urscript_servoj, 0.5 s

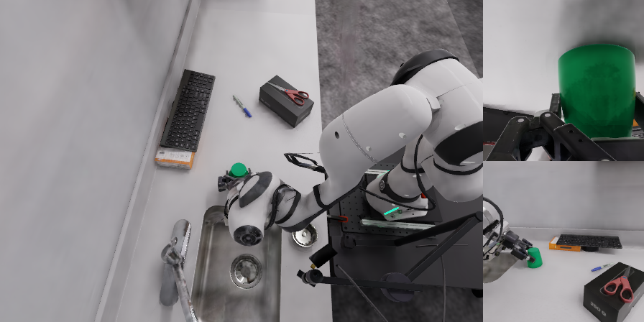R joints 16 21 1 -120 -58 115 135, 561 -5 195, 12 -75 -65, 98 17 -2, 69. Camera 529 369 1030, 3 -45 -89, -100 -7 0
servoj([0.2758, 0.3593, 0.0261, -2.0917, -1.0083, 2.0085, 2.3603])
rq_move(41)

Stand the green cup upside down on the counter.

servoj([0.2848, 0.3850, 0.0248, -2.0679, -1.0312, 1.9860, 2.3988])
rq_move(165)
